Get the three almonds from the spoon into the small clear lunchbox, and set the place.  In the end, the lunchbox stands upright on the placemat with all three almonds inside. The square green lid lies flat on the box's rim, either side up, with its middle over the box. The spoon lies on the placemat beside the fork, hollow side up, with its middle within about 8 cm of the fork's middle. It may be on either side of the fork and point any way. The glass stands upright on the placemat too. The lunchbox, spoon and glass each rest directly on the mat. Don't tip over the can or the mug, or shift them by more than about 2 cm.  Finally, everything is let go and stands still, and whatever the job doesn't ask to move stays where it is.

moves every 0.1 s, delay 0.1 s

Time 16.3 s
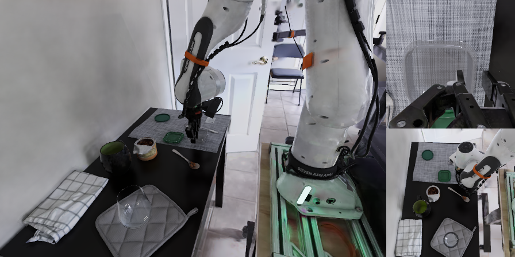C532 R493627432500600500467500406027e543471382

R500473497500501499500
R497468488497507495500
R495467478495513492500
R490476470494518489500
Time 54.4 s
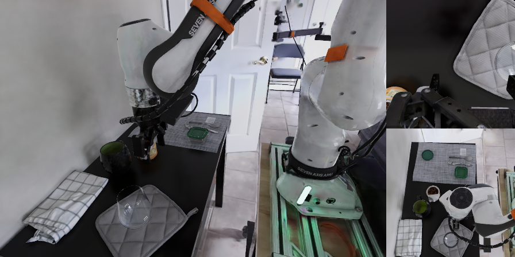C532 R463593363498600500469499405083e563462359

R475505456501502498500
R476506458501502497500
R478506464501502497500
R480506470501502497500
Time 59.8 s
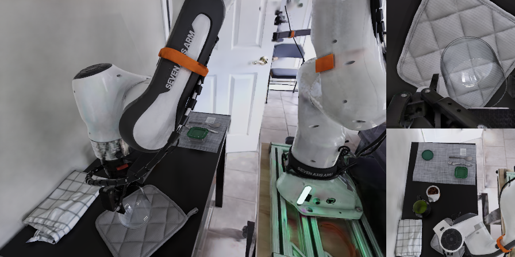C532 R451610340500600500467500405083e540469358

hold
hold
R500499500500500500460
R500499500500500500460
R500499500500500500460
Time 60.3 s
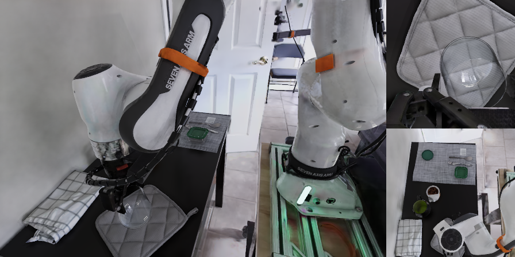C532 R451610340500600500467500405073e540469358

R500500501500500500460
R500500501500500500460
R500500501500500500460
hold
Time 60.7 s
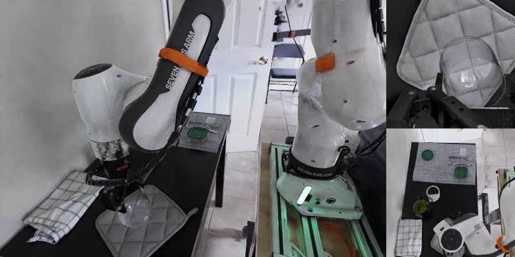C532 R451610340500600500467500405073e540468358

hold
R500489500
R500478500
R500461500
R502446500
R503453499
R504466497
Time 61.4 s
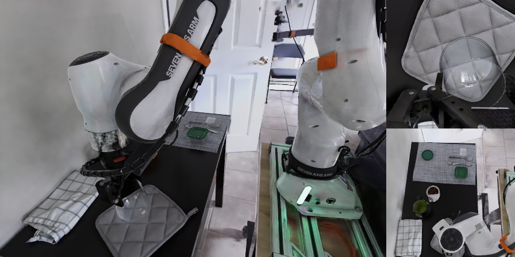C532 R450601341498600502466501406073e545467357

R505482496498499498490
R505492495498499497490
R503496495498498498490
R501497497
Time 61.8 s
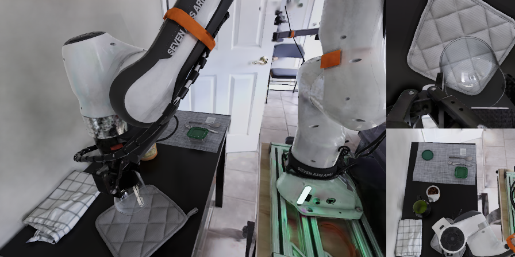C532 R451597340500600501466501406073e549465357

R499497499
R498498500
R498498501
R498499502
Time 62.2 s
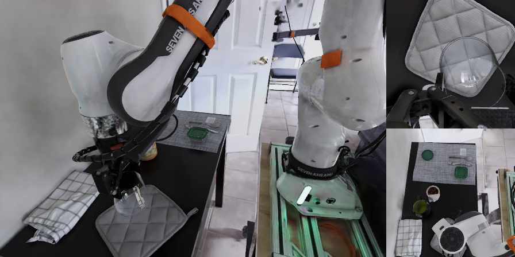C532 R451596339500600500468500405073e549465357

R499500502
hold
hold
hold
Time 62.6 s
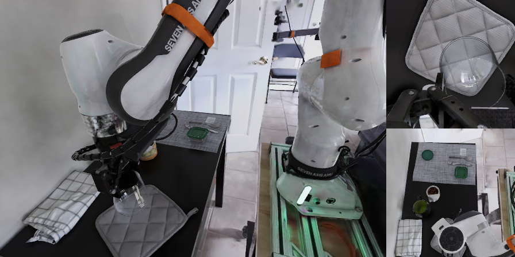C532 R451596340500600500467500405073e549465357

hold
hold
R505501511
R510502523
R516502535
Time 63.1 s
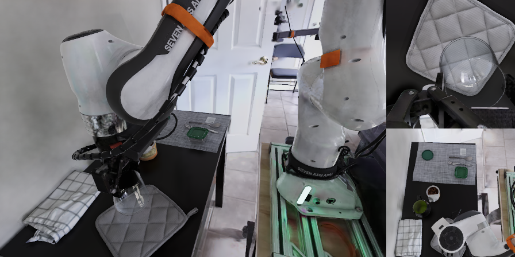C532 R451596341500600500468500405073e550465358

R521502543
R524501546
R524501546
R523501545
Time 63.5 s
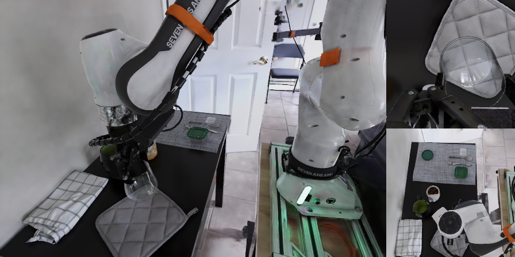C532 R456597354502600500467501405073e553464359

R521501545
R518501546
R516502546
R514502546500500503490
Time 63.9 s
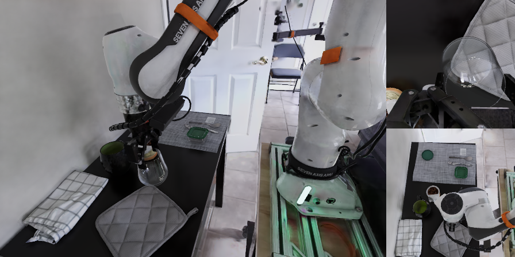C532 R462597368503600500467501405073e557463361

R513502546
R511502546500500503490
R510502547500500503490
R509502547501500503490
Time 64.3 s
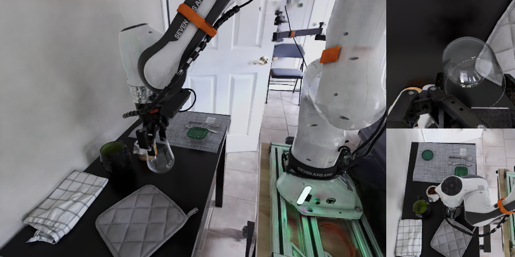C532 R465597382503600499467500405073e558463363

R508503547501500503490
R507503547501500503490
R507503547501500503490
R505504548
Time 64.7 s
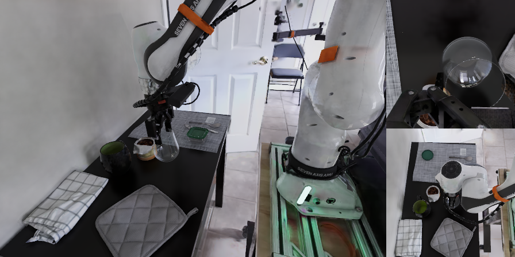C532 R469597396502600499467500406073e559463366

R503504549
R501505550
R498506551
R496508552
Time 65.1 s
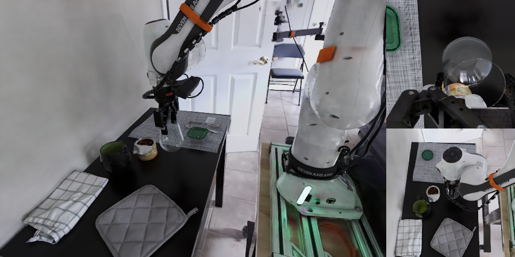C532 R472597410501600499467500406073e558463368

R495509552
R493510553
R492510553
R491510553
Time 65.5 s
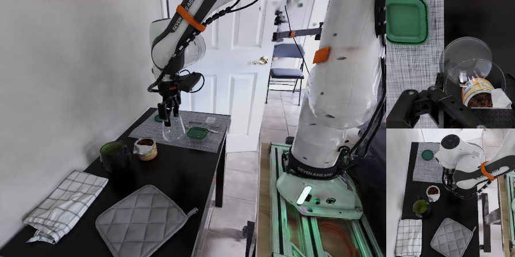C532 R472597424500600499467499406073e555464372

R491510553
R491511553
R491511553
R493510539
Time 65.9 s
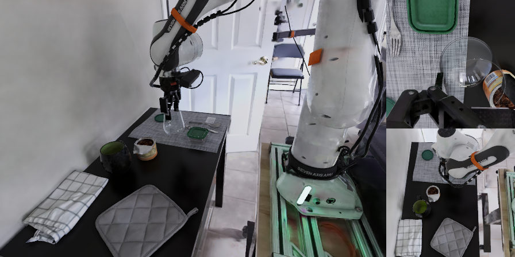C532 R471599438499600500467499406073e549467377

R493515534
R493519529
R494521527
R495518522
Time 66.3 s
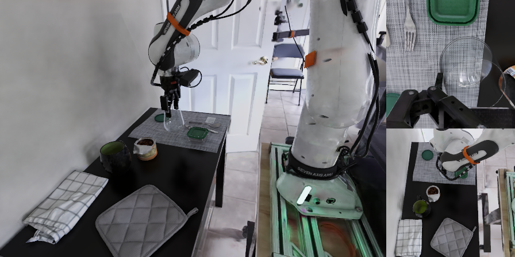C532 R470602446500600499467499406073e545470381

R496519517
R496518512
R496518510
R496517510
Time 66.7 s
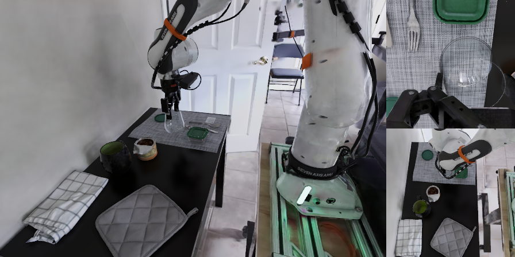C532 R470606448501600498467498406073e542472384

R495516511
R495516511
R496516511
R496515511
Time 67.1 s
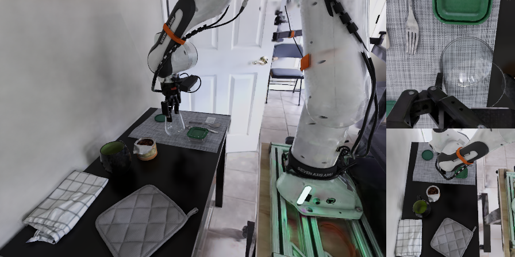C532 R470609448501600498467498406073e540473385

R496512510
R496509510
R495507509
R495506509
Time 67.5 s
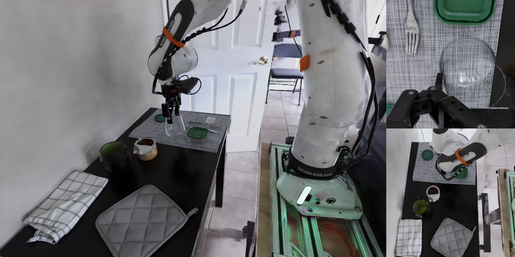C532 R470611449501600498467498406073e539474386

R495505508
R496505508
R497505507
R498504505
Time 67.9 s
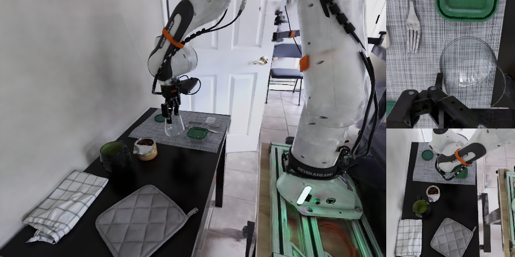C532 R469612450500600499467499406073e538475386

R499502503
hold
hold
hold
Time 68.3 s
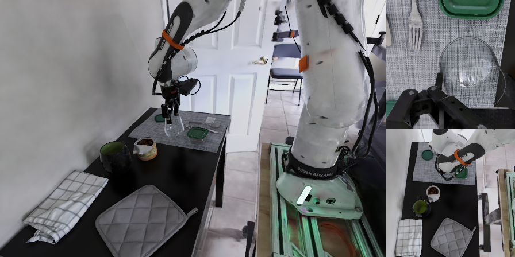C532 R469612451500600500467500406073e537475386

hold
hold
R500499499500500500514
R500499499500500500510
R501499499500500500510
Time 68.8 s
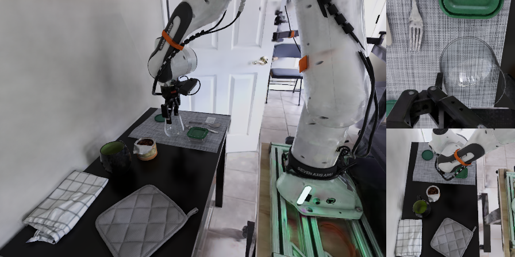C532 R469612451500600500467500406078e537475386

R501499499500500500505
R502488499
R502476499
R502457498
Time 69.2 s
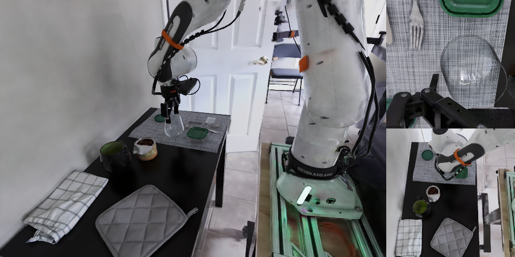C532 R468611452499600501467500406083e539474385

R504441496
R506434495
R508432496
R510453496500500497500
